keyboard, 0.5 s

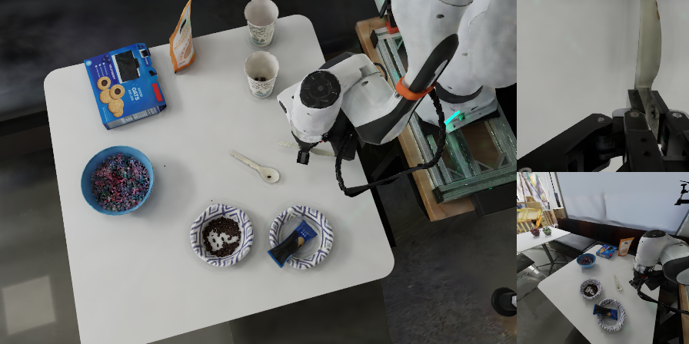R 113 1061 387, 2 100 6, -22 7 -97, 11. Camera 1126, 0 96 29, 100 0 0

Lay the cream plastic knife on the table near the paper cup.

> a3 f1 w62 i3 q13 x11
